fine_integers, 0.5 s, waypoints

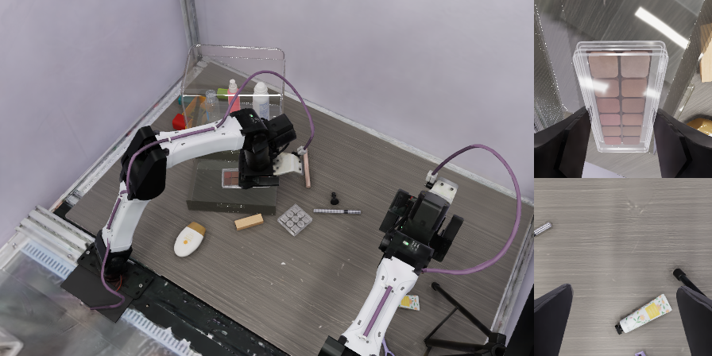R 372 -310 226, 76 0 -64, 0 -100 0, 88. L 364 128 107, 16 3 -99, -85 -51 -15, 52. Camera -231 -288 1215, 47 28 -84, 51 -86 0
37173,-31019,22553,28451,-39,13222,8844,36384,12777,10721,-26368,14951,-1982,5183

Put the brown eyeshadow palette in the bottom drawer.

37110,-31071,22590,28422,-65,13231,8872,37612,13619,6463,-25657,15749,-1748,3164
